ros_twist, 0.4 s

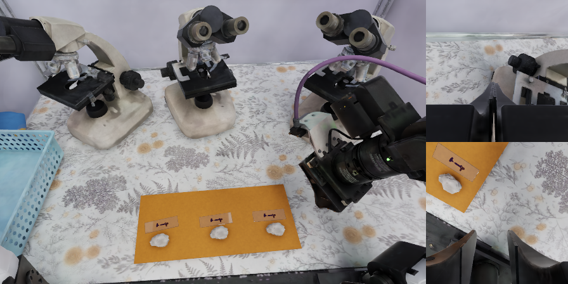R 154 -224 129, 31 22 -93, 59 -81 1, 39. L 540 452 232, 88 -40 -27, -28 -88 38, 0. Camera -47 -2 571, 61 -2 -79, -5 -100 -1

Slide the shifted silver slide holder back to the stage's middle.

right_twist: {linear: {x: 0.000, y: 0.000, z: 0.000}, angular: {x: 0.00, y: 0.00, z: 0.00}}
right_gripper: {position: 0.039}
left_twist: {linear: {x: 0.025, y: -0.032, z: -0.063}, angular: {x: -0.21, y: 0.15, z: -0.15}}
left_gripper: {position: 0.000}
